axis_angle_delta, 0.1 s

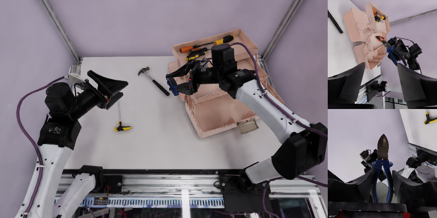R 299 -3 331, 24 91 -35, -46 -21 -86, 45. L 259 172 346, 80 -57 -17, -9 -39 91, 74. Camera -126 11 858, 51 2 -86, 1 -100 -2

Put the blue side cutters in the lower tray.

right position: 3.8 -6.5 -3.0; rotation: -0.59 0.36 -0.73 29.1; gripper: 0.0
left position: -0.1 9.2 -6.1; rotation: 0.92 0.14 0.35 29.1; gripper: 7.4
